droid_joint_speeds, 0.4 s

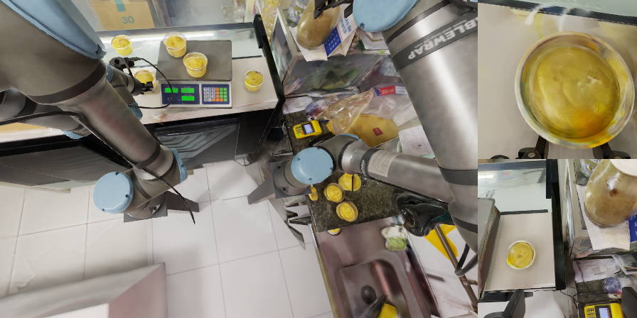R joints -72 -55 -110 -79 83 15, 377 -365 420, 48 -1 -88, 0 -100 1, 87. L joints -67 -104 -143 2 74 14, 499 290 27, 50 -11 -86, 4 -99 16, 44. Camera -113 -3 746, 29 -12 -95, -15 -99 7

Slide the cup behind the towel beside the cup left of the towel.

[0.00, 0.00, 0.00, 0.00, 0.00, 0.00, 0.00, -0.06, -0.10, 0.16, -0.03, 0.04, -0.01, 0.50]
